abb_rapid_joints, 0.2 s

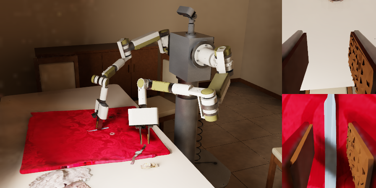R joints -16 101 -33 71 70 43, 613 -22 18, 20 2 -98, 7 -100 0, 24. L joints 14 46 -107 -58 106 43, 473 441 131, 12 49 -87, -97 25 1, 30. Camera 943 1678 867, -32 -88 -34, -94 34 0
T_ROB_R: MoveAbsJ [-15.9,100.6,-33.3,70.6,69.9,43.1], vmax, fine, tool0;
T_ROB_R: g_MoveTo 24.4;
T_ROB_L: MoveAbsJ [14.5,46.3,-106.7,-57.5,106.4,42.6], vmax, fine, tool0;
T_ROB_L: g_MoveTo 29.9;

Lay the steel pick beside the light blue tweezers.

T_ROB_R: MoveAbsJ [-15.9,100.4,-33.7,70.3,69.9,43.4], vmax, fine, tool0;
T_ROB_R: g_MoveTo 23.6;
T_ROB_L: g_MoveTo 29.5;
